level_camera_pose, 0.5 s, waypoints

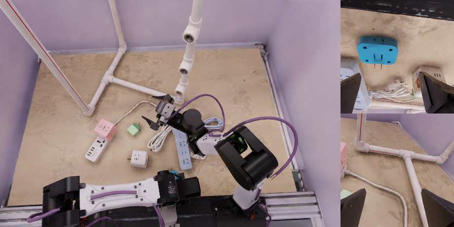R -79 766 371, -89 -3 46, 45 -31 84, 81. L -21 846 110, -3 99 11, -98 -1 -18, 87. Camera 909, 0 91 41, 100 0 0
R480691343411497546545469584081 L495712278497599511402499482087

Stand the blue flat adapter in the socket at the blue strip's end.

R480691343411497546545469584080 L500713280499598518400499496088
